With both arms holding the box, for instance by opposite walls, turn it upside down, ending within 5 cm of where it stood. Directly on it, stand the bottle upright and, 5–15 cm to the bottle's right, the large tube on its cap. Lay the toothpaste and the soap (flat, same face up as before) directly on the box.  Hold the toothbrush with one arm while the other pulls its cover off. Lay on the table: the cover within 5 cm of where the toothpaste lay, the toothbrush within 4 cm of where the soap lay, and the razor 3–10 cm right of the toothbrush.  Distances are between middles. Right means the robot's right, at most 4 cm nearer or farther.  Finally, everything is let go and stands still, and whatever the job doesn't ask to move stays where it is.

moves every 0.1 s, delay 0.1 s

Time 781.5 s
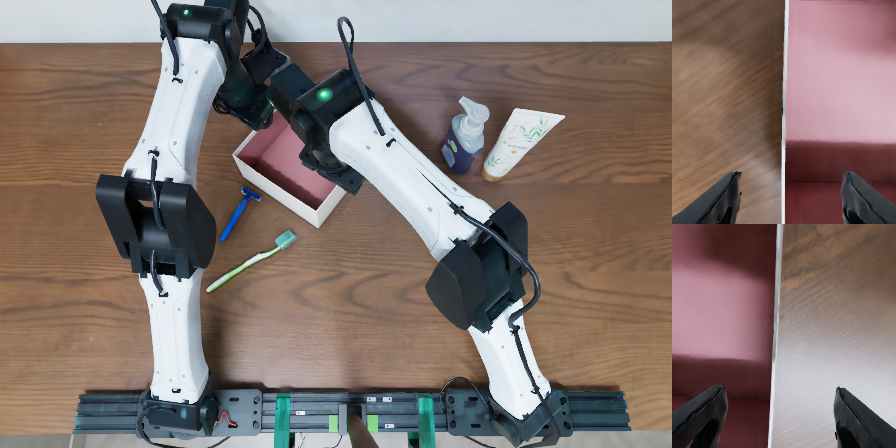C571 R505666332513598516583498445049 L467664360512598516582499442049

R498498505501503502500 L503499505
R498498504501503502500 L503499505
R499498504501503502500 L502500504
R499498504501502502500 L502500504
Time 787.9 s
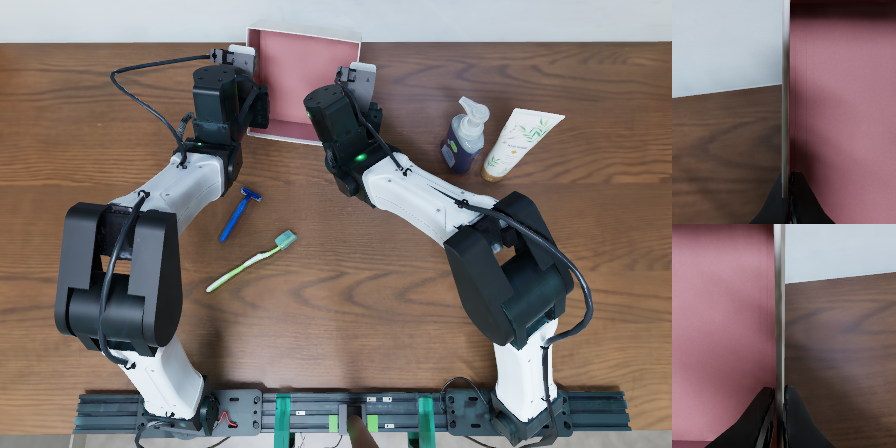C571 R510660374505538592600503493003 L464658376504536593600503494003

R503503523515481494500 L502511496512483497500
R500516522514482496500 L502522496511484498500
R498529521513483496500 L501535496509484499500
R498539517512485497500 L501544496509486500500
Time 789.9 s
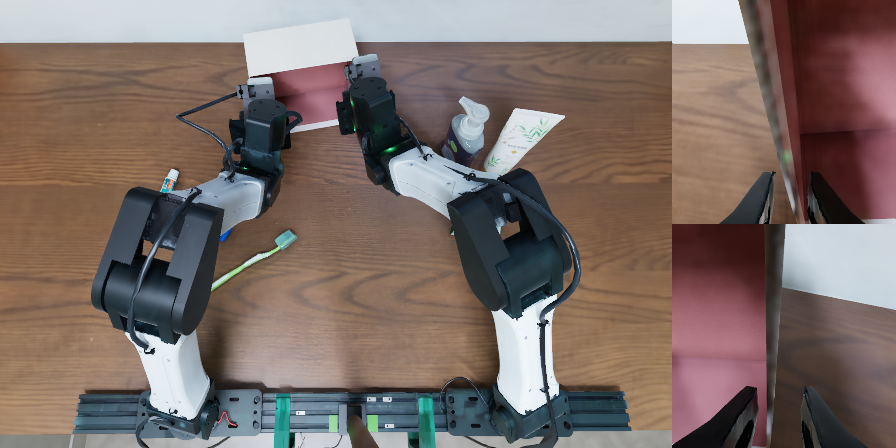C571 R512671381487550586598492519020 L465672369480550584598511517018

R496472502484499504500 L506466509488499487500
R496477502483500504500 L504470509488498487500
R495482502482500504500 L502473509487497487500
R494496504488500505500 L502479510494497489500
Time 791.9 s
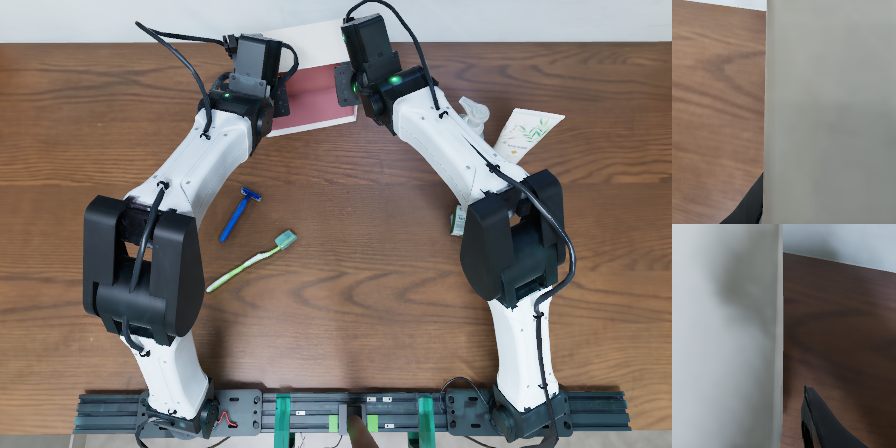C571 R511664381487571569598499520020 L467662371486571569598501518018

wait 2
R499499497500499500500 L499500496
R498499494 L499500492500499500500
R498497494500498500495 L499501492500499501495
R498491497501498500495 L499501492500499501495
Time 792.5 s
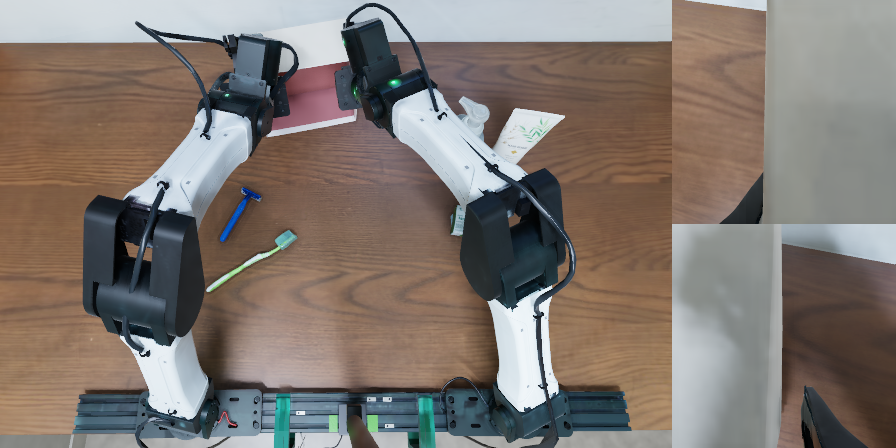C571 R512667380487573568598498520018 L467663371486571569598501518018

R497486499503498501494 L499500493500499500495
R497485499503498501494 L499499493501499500494
R497486498502499501495 L499498493501499500495
R497484499502499501495 L499496494501499501495
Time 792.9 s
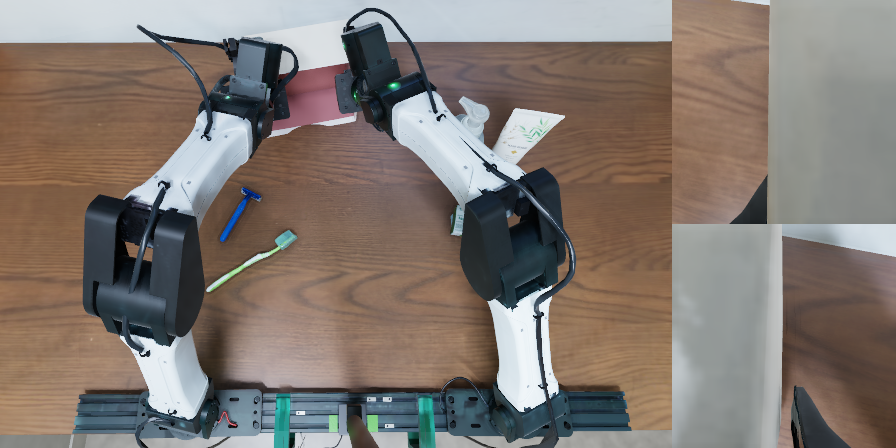C571 R512668380487573568598499520007 L467665370486572568598501519011

R497484499503499501495 L500490497502499500495
R498484499503499501495 L500490499502499500495
R499485499 L500494500501499500495
R500487500
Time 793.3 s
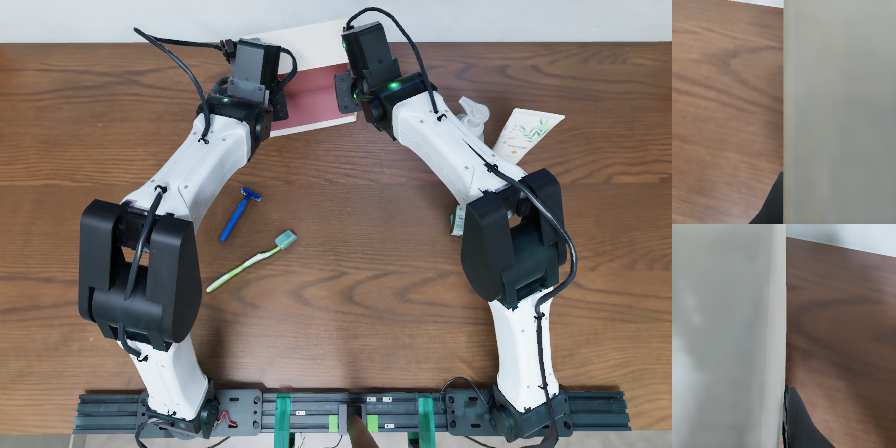C571 R511667380486572568598500521003 L466662370485571569598500521003

R500488501
R500489501502500500507
R500490501 L500502500500501501507
R500491501 L500502500
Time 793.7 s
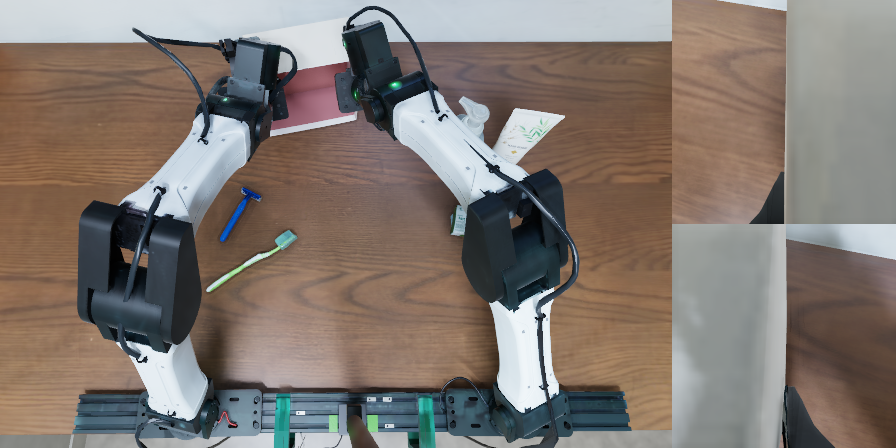C571 R512666380486572568598499521003 L466662370486571569598500521002

R500492501 L499503500
R500493501 L499504500
R501495494508500502500 L501504492506500503500
R503495486515500503500 L502505484512500504500
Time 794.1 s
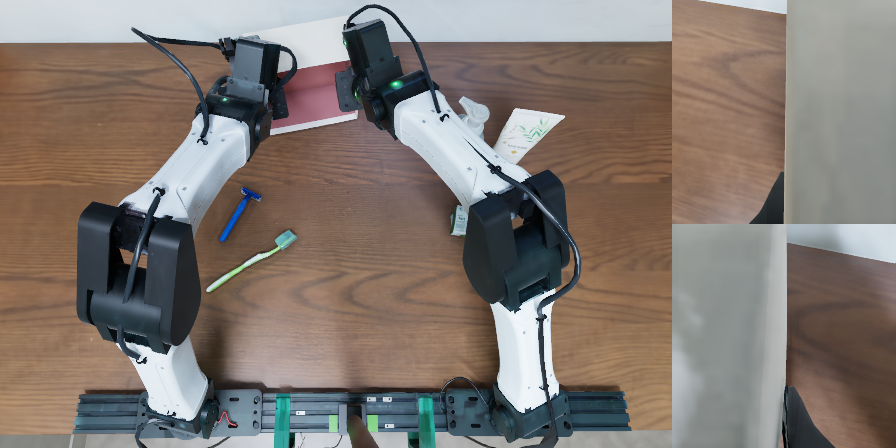C571 R513664379486567573598498521003 L467661370486565574598498520003

R504499478517500504500 L502506475515499506500
R502502475517500504500 L500508472515499507500
R501507474517500505500 L498512471514498508500
R501512474516500505500 L498515471514498508500
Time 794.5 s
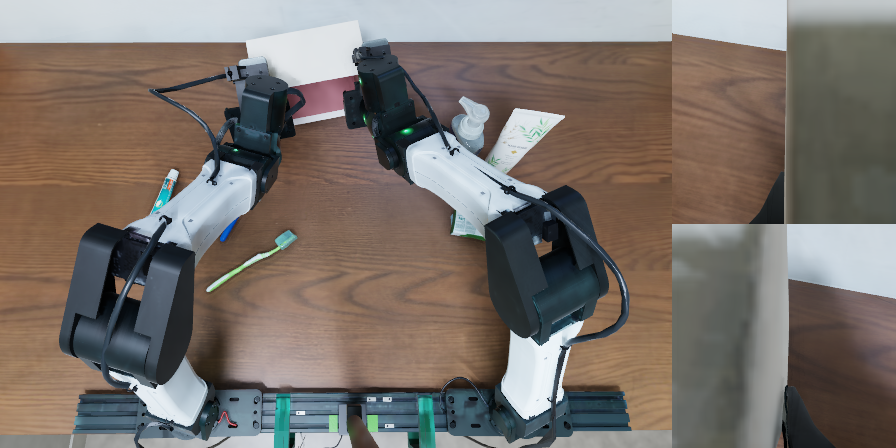C571 R515662373483546587598497521003 L470660362484544588598497519003

R500514474516500505500 L498518472514498508500
R500515474516500505500 L497519473514498508500
R500517475516500505500 L498521474513498508500
R502522476515500505500 L500525476513498508500
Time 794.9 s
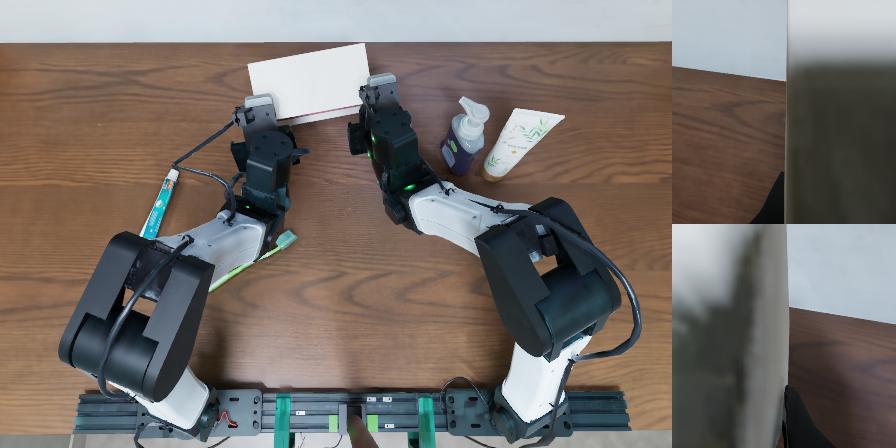C571 R516660365481520596598497520004 L471659354483518597598495519003

R502530477514500504500 L500532478512498508500
R499542477512500504500 L497540477509497510500
R496547483503499502507 L496541484500497510500
R496542490496499501500 L495535491494497509500
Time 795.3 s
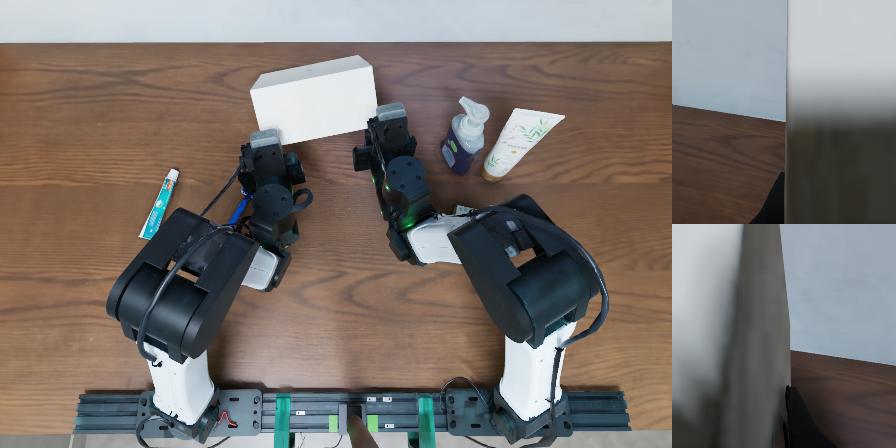C571 R517663360480502598598497520004 L472664348481500598598493519003

R496530492495499501514 L496525495493498508514
R496527491495499502508 L497522493493499507510
R499538484491499500513 L500525487491501505516
R502545477487500498508 L504524482491502502510
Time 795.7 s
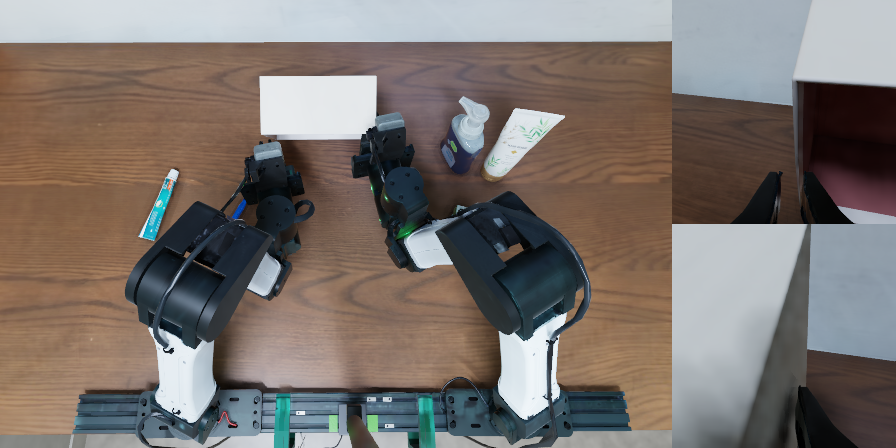C571 R517662359480501598598498520017 L470668346478504597598500522016

R504548470483500497505 L510525476487504499506
R506545467480500497500 L513522473486505496500
R507544466478501497500 L514515473486505492500
R508545466477501497500 L515512475486505490500
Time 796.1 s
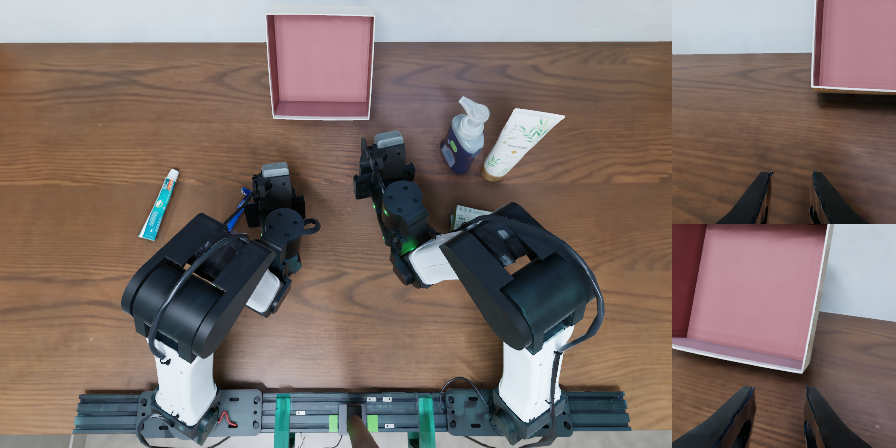C571 R518671348479520596597497522022 L473679335481526594598509517021

R507546466475502496500 L516514476484505489500
R507546467474502496500 L517514477483505488500
R507542469474502497500 L519514479482505487500
R507539471475502497500 L520513481482505486500
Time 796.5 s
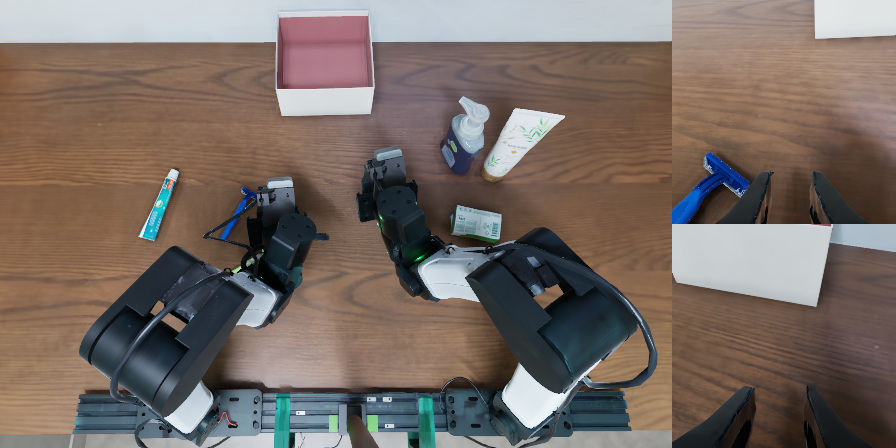C571 R520680339482546587597496522022 L474686325483550585598512513021

R505538473474502497500 L520510486482503485500
R501535476474501497500 L522505491482502485500
R497523480483501501500 L523500491489502486500
R495513482492501504500 L522497488496502487500
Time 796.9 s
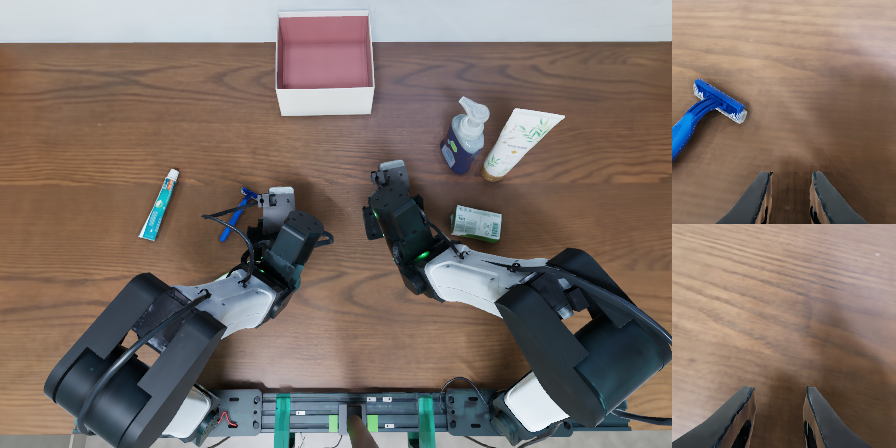C571 R523686332486564575598496521022 L475689320485565574599510511021

R497506479495500503500 L520490486499502490500
R503507474493500500500 L514484483499501492500
R506504475493501498500 L509478485500500493500
R505500479493501498500 L507474488500499494500
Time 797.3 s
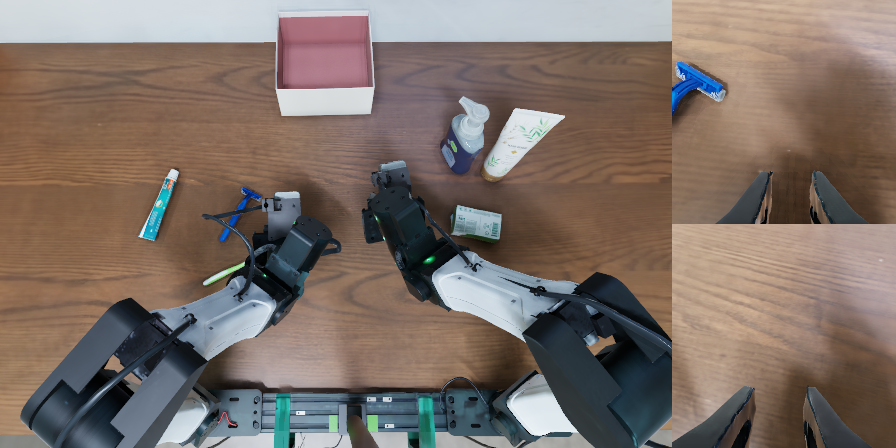C571 R522678327483563576597500522022 L479683314490567573600506508021

R504508484494501498500 L505482494500499495500
R504517490494502498500 L507488501502498495500
R503525492494502497500 L508492504502499495500
R504527492493502496500 L507494504501499496500
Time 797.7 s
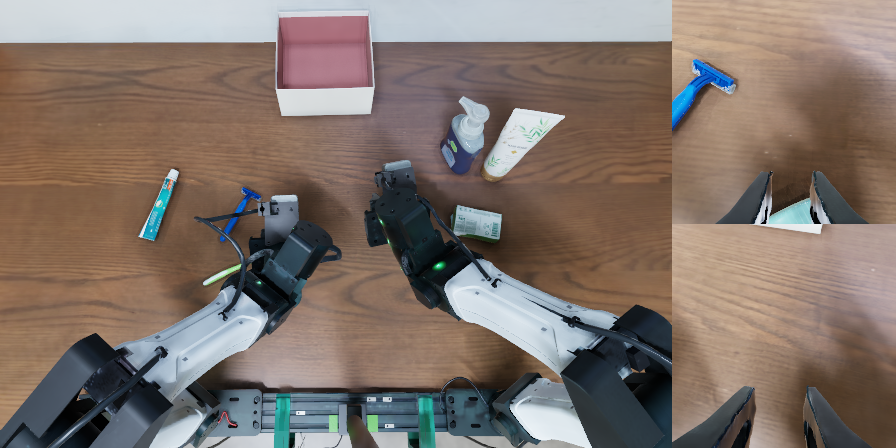C571 R522674326482562576597501522022 L479681313490567573600505509021

R504527492493501496500 L507494504501499496500
R504527492493502496500 L507494504501499496500
R504526493494501496500 L506494504501499496500
R505523494494501496500 L504497502
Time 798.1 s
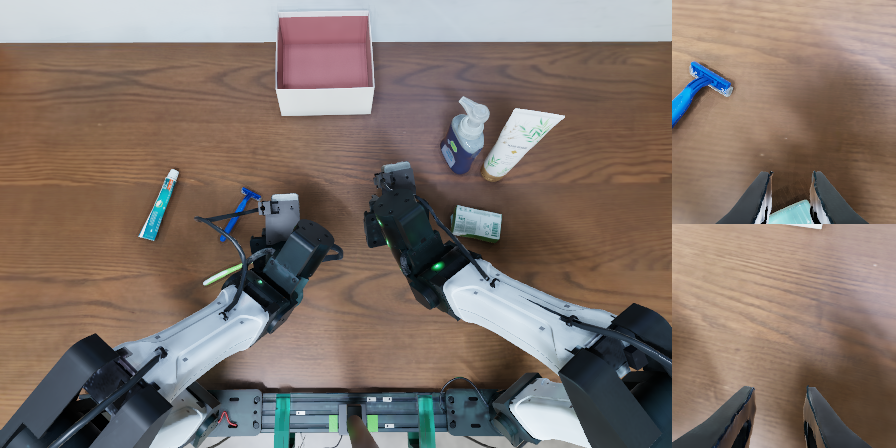C571 R522677325483564575598501522022 L480680314491567574599503510021

R504515496496501497500 L503499501
R502506499 L502500500
R501503500
hold
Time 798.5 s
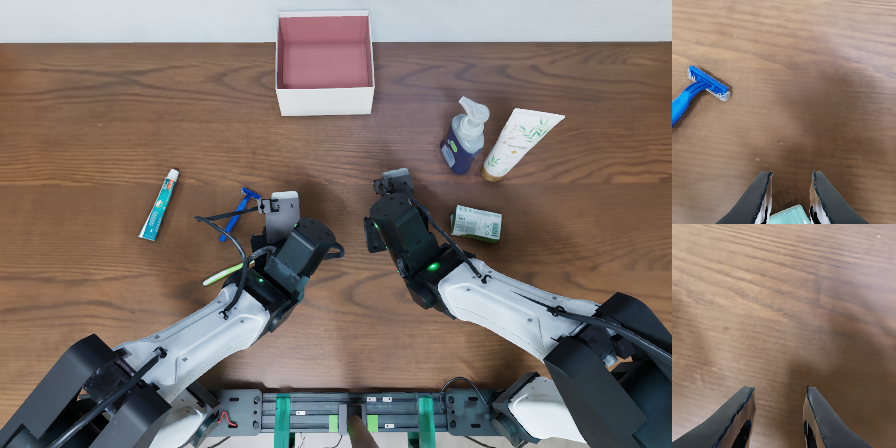C571 R523680324485567573598499521022 L480680314491567574599501511021

hold
hold
hold
hold
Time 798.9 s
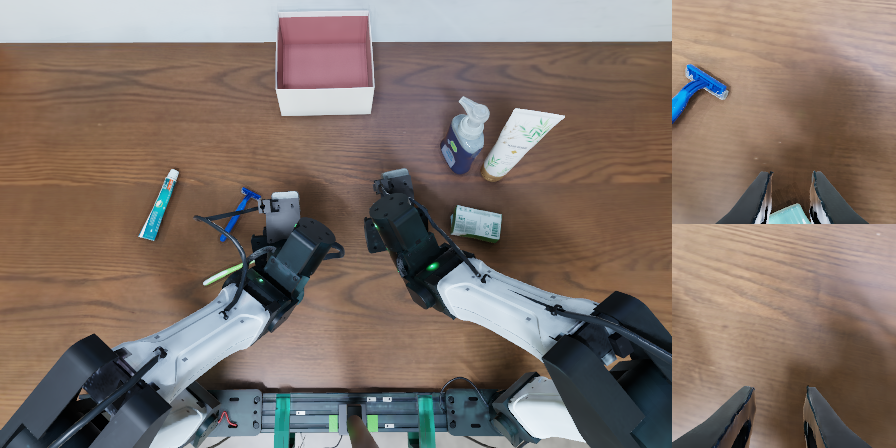C571 R523681324485567572598499521022 L480680314492567574599501510021

hold
R500489500 L500488501
R500478501 L499476501
R498465512 L499469517500501499505
R492447529506502505500 L498471532500502498505
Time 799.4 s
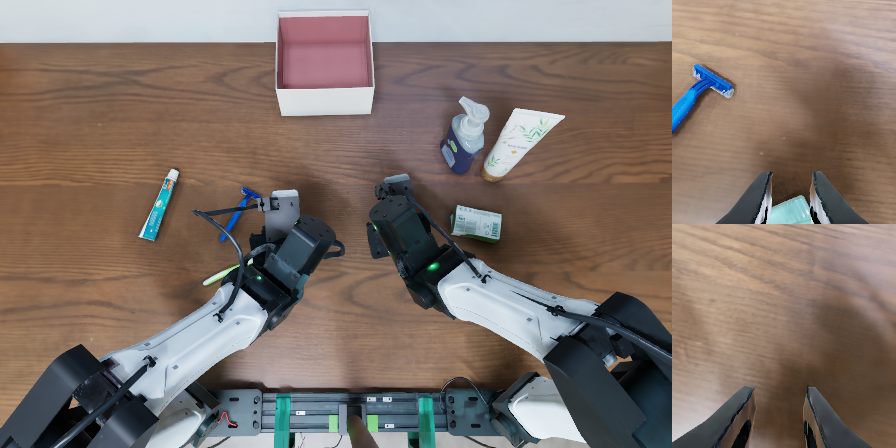C571 R526683321489573567598495521022 L481674314492568573600501510022

R489444535508502506500 L495481534498502500500
R493452539507502505507 L493495534495503502505
R496462541505502504507 L493503536493504503505
R496468546503503503500 L492504541493504502500
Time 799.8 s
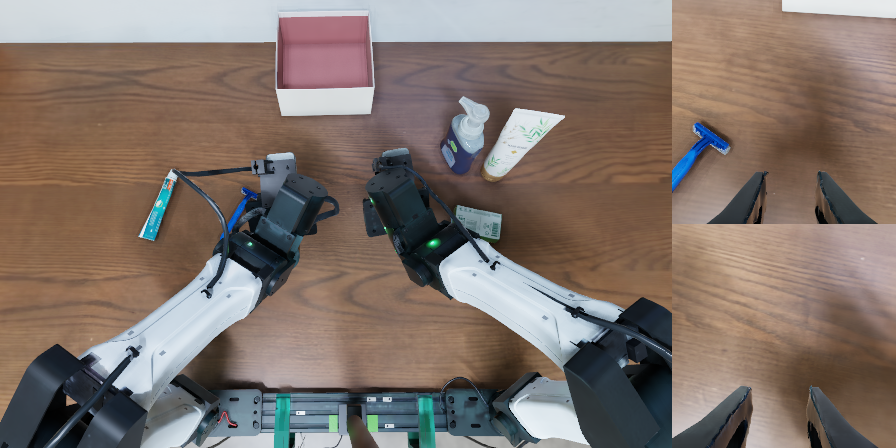C571 R523670333490569571599498516028 L479667329493570571599499510027

R495480533 L494504528494504502500
R495481533 L495501528495504502506
R496479536501500502500 L495499532494504502506
R496476545502501502500 L493496541495503501500
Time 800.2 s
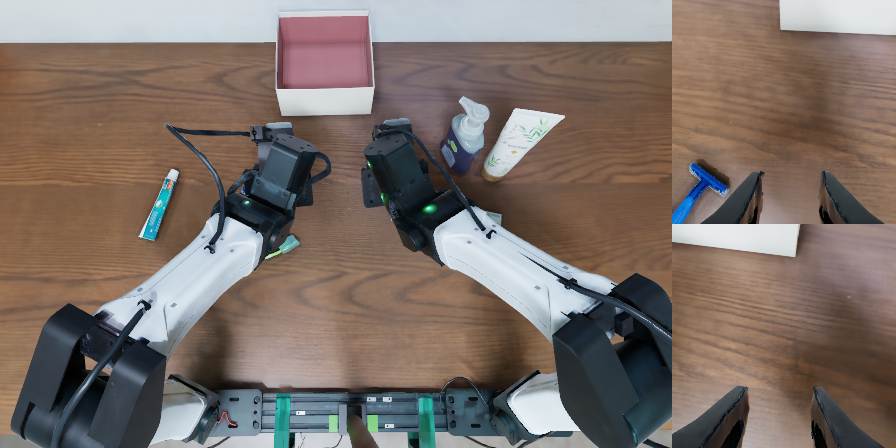C571 R523668341492570571599497513028 L479666337495573568600500508031

R495479534502500502500 L494499529496503501500
R495480533502500502508 L494499529496503501506
R496480536501500502508 L494498532495503502506
R496478545502501502500 L492495542496502502500
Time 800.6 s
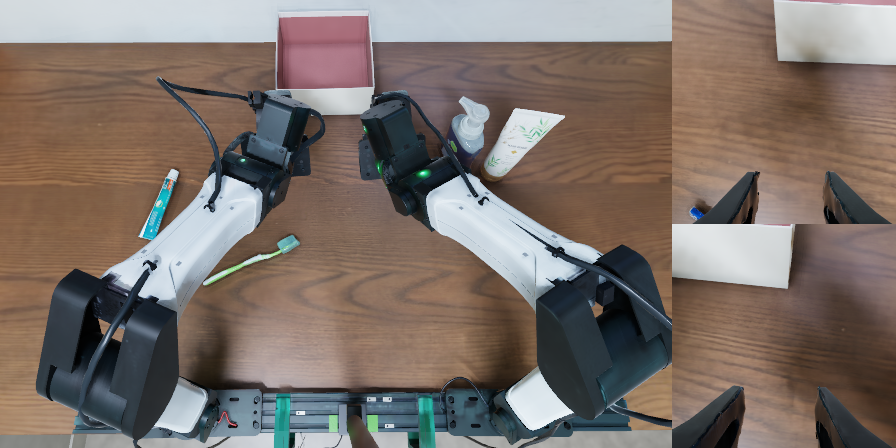C571 R522665351495571570599497510035 L478662348496575566600500507035

R498481535502500502500 L493499530497502501500
R497482534502500502500 L493502530498503501506
R497482537502500502500 L493504533497503502506
R496481545502501502500 L491503542497503502500
